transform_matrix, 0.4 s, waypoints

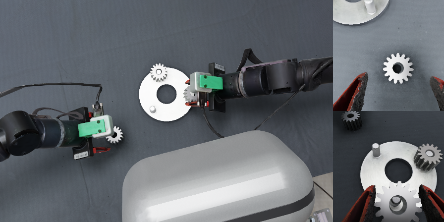R 351 -71 66, 23 75 -62, 96 -27 3, 42. L 314 154 60, -6 -57 -82, -100 10 0, 66. Camera 156 44 1018, 18 -5 -98, -26 -96 0
right matrix: 0.150 0.962 0.230 0.351 0.603 -0.273 0.749 -0.071 0.783 0.027 -0.621 0.066; gripper: 0.042
left matrix: -0.078 -0.995 -0.056 0.314 -0.816 0.096 -0.570 0.154 0.573 0.001 -0.820 0.060; gripper: 0.066

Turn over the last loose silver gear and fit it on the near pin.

right matrix: 0.149 0.961 0.232 0.354 0.604 -0.274 0.749 -0.067 0.783 0.028 -0.621 0.056; gripper: 0.030
left matrix: -0.079 -0.995 -0.064 0.310 -0.813 0.101 -0.574 0.131 0.577 0.007 -0.817 0.025
